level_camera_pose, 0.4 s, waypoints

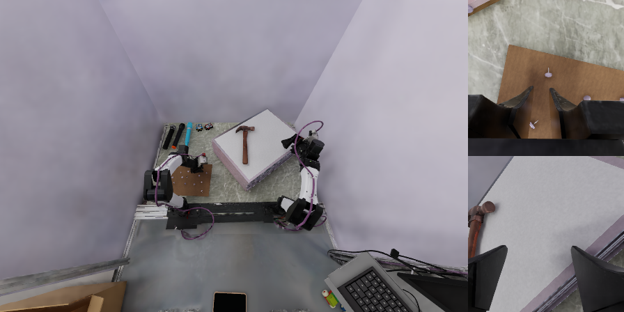R 357 724 520, -18 32 93, 85 52 -2, 87. L -197 918 430, 70 70 12, 17 0 -99, 21. Camera 977, 2 86 51, 100 -3 0
R589681380482532593585552498087 L451730357570570512517500401021

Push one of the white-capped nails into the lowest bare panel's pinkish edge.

L454734356571570511517498401021
